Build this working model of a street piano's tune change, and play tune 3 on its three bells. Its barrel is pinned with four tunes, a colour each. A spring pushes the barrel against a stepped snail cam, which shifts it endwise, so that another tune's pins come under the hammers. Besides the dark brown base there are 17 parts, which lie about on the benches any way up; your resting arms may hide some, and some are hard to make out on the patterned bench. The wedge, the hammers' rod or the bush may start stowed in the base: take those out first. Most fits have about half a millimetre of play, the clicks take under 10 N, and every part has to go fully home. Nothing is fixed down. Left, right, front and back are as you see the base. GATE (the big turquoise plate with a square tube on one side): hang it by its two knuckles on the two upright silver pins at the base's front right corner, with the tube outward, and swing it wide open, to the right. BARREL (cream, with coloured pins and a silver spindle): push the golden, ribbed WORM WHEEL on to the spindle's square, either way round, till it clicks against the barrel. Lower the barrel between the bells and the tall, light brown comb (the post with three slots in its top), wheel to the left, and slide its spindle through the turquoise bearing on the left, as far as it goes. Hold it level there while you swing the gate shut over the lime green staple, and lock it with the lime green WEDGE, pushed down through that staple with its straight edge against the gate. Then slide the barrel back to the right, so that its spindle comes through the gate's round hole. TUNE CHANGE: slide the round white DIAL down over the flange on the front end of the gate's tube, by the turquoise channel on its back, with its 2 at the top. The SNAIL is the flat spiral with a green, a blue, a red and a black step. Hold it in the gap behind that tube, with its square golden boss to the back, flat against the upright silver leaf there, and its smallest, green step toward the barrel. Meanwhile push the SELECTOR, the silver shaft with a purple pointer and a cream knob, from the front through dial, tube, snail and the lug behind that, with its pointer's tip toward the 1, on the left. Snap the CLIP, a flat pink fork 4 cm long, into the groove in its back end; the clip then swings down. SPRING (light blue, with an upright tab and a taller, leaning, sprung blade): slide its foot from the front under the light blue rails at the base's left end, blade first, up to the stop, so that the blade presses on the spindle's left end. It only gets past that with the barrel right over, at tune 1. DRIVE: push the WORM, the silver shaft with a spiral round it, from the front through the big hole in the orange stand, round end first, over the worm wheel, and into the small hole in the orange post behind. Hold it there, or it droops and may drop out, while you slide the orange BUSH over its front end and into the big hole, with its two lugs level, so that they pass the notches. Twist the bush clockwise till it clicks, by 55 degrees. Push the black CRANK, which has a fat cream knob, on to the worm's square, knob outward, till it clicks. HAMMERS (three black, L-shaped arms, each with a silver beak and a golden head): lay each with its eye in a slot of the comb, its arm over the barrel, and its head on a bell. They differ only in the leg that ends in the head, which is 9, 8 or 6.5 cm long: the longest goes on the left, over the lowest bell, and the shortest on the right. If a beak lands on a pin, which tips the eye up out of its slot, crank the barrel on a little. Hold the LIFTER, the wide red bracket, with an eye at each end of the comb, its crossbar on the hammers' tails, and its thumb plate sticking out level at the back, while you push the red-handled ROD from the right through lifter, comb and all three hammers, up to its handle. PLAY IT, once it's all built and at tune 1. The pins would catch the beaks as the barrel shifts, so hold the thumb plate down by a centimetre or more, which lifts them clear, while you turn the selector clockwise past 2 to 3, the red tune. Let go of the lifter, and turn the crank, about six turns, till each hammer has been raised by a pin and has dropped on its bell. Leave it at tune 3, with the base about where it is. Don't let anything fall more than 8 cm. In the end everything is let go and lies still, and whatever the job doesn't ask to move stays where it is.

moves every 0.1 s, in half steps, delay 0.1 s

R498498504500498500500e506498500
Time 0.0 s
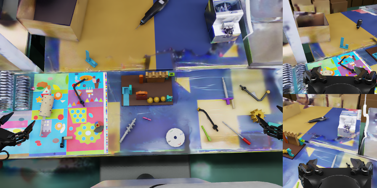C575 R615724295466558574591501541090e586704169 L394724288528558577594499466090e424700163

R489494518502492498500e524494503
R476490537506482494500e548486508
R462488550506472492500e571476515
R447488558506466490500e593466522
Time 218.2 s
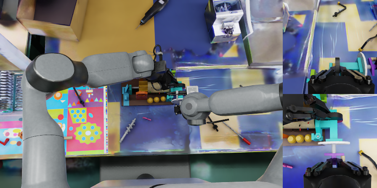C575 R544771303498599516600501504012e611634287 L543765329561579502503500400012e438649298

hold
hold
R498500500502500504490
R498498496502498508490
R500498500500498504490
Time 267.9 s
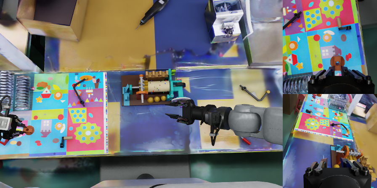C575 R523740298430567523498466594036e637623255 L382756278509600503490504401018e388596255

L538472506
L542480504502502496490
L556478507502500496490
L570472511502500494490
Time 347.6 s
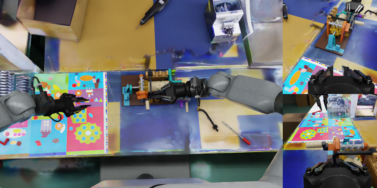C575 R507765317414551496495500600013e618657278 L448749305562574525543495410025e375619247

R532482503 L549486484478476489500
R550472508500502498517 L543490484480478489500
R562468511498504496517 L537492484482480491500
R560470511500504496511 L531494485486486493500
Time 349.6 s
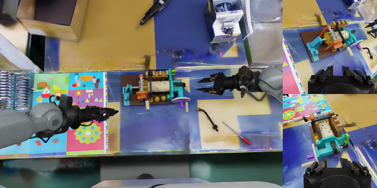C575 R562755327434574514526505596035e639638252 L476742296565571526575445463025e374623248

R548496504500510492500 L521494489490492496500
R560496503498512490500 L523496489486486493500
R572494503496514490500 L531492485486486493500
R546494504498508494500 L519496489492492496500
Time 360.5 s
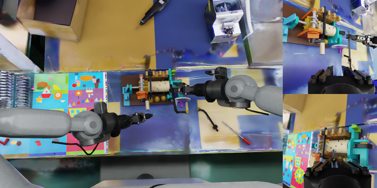C575 R529747318437575520577562513016e635631261 L509738291566570527572430504025e387633269

R459498472496506508490
R467498474496504506490
R469498479496504506490
R469496477496504506490
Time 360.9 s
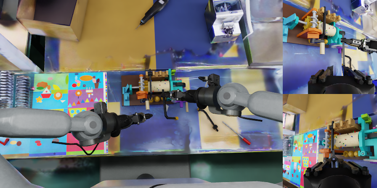C575 R520746313433571521574567507016e634633263 L509738291566570527572430504025e387633269

R475498481498504504490
R479498483498502504490
R483500485
R486498489498502502490
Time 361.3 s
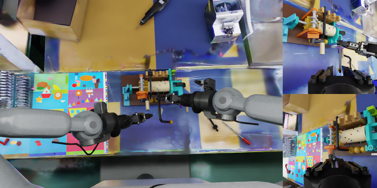C575 R516746310432570521572569504016e633634264 L509738291566570527572430504025e387633269

R488498491
R488498491498502502490
R490498494
R490500492
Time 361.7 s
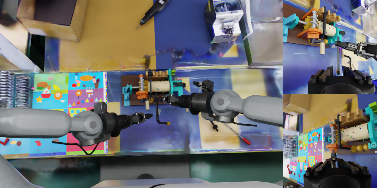C575 R514746309431569522571570502016e632635265 L509738291566570527572430504025e387633269

R492500494500502502490
R494500494
R498500496
hold
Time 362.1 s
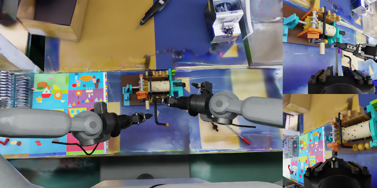C575 R513746308431569522571571502016e632635265 L509738291566570527572430504025e387633270

hold
L512514507502500498500
L521524513
L522528509502500498500
L518522509
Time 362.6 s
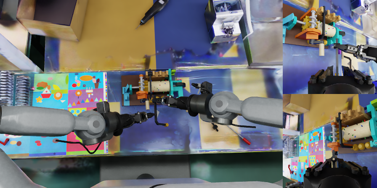C575 R512746307431569522571571502016e632635265 L512741292567569528571430503025e390635272

L514518503
L514512505
L510510502
L510508502
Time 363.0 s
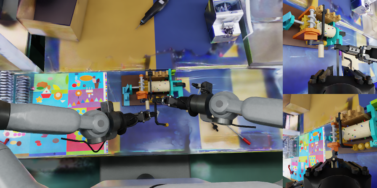C575 R512746308431569522571571501016e632635265 L514744294567569528571429503025e392638275

L508508500
L508508500
L508508500e517498515
L510508500e519498517
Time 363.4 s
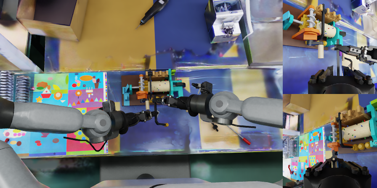C575 R512746308431569522571571501016e632635265 L516745294567568528571429503025e394639277

L504508500
L502504500500500500475
L500504496500500498475
L500502496500500498486
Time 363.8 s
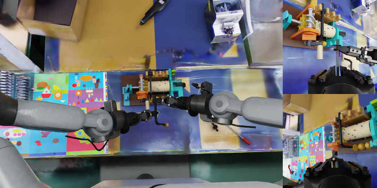C575 R512746308431569522571571501016e632635265 L517746295567568528571429503010e396639278

L500502496498500500494
L500502496498500500494
L500502496500500500494
L500502496
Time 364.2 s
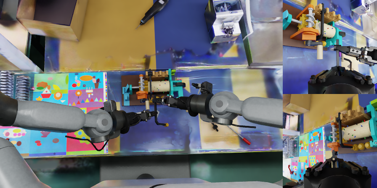C575 R513746308431569522571571501016e632635265 L517746295568568528570429503007e396639278

L500502496
L500502496
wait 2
R498498500500500500514
R498498500500500500510
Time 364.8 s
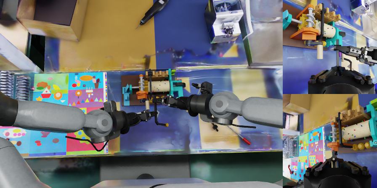C575 R513746307431569522571571501016e632635265 L517746295568568529570429503007e396640278

R500498502500498500508
L502496504
L502496504
L502496504
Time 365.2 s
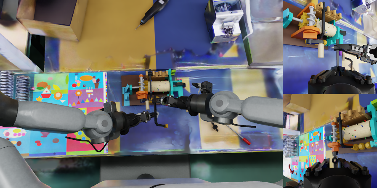C575 R512745308430569522570571502025e633635265 L517747294568568528570429503007e396640278

L502498504
R514488495
R527474489
R537466490
R538464492
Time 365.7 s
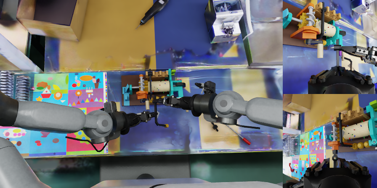C575 R515742306430569521571571502025e635633260 L517746294568568528570429503007e396639279

R546482498508494498500 L499500532497500512494
R554500504516486495500 L499500560495500526494
R550510506514488493500 L503492568499500522494
R550508506514488493500 L503496566497500522494
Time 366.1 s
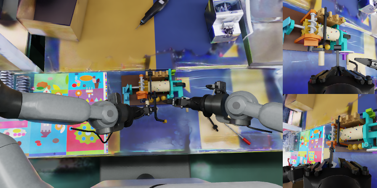C575 R524739305431569521572568513025e640632251 L517747301560576526578437505007e401636282

R554508504516482493500 L497502570493498528494e529500521
R548508506512486495500 L503494566499500522494e516516511
R554510508514486495500 L503498562495498522494
R562510505520480493500 L501504564491500530494
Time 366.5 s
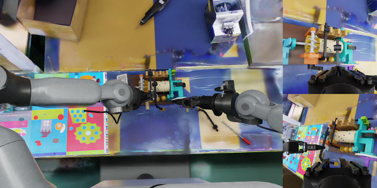C575 R533741306431570520572563530025e643632244 L516747313545587522588453507007e407634287

R548510506512490495500 L505494556499500520494e531516517
R548508506512490495500 L502494550499500522494e529530513
R558510503520478491500 L500506538491500530494
R574514505523478489500 L514496535501502532494
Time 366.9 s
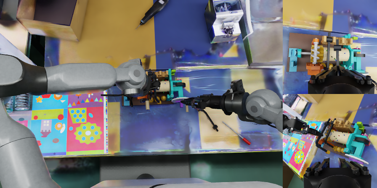C575 R543742307432571519570554547025e645633238 L516748322527595517596472508007e417636292

R574514505520478491500 L509498514511502533494e567516525
R572512507520478491500 L510506508513504533494e563534519
R574514509522480491500 L513514515513502531494
R572512507522480491500 L509528516509500516494
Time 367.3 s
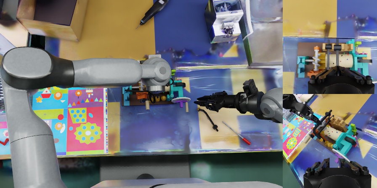C575 R556745308433572519562540568025e646634230 L518748327503597524600496505007e431639297

R574514503522478491500 L500544508504500506494e508560496
R572512505522478491500 L490536502e488562491
R576516505521478489500 L500516492
R568514505518480491500
